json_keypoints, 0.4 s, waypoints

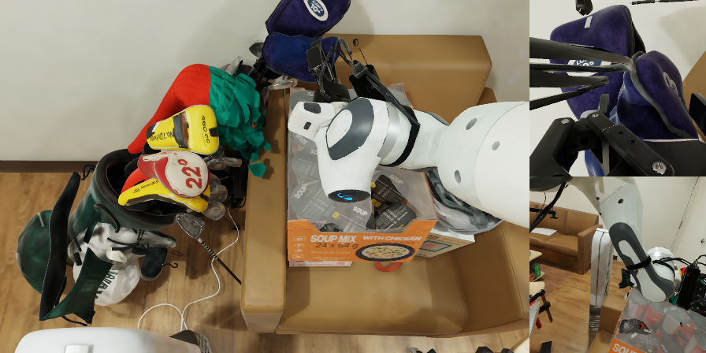R 819 -177 320, 86 -50 -8, -31 -40 -86, 75. Camera 389 243 906, 38 -24 -89, -54 -84 0
{"arm": {"points": [715.5, -116.8, 330.2, 833.9, -157.4, 361.2, 804.2, -195.7, 279.7]}}

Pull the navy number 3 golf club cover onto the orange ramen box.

{"arm": {"points": [713.2, -108.7, 345.9, 823.8, -162.3, 350.3, 802.6, -182.1, 304.2]}}
